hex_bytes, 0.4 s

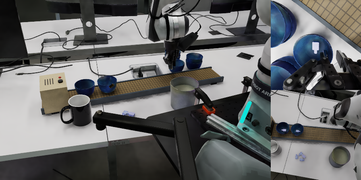R 188 616 1192, 10 99 14, -60 17 -78, 25. Camera 667, 0 54 84, 100 0 0

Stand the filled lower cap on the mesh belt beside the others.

8057FC7F88088027FFFF6
